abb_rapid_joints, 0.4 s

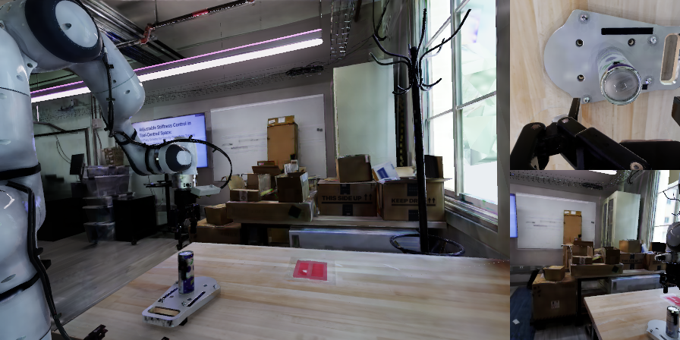R joints -37 0 35 -137 -1 132 -93, 472 -11 220, -9 0 -100, -100 1 9, 86. Camera -212 -494 473, 95 30 -4, 30 -95 -6
MoveAbsJ [-36.6,0.3,35.3,-136.6,-0.7,132.1,-92.9], vmax, fine, tool0;
g_MoveTo 86.1;

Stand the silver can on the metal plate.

Stop;
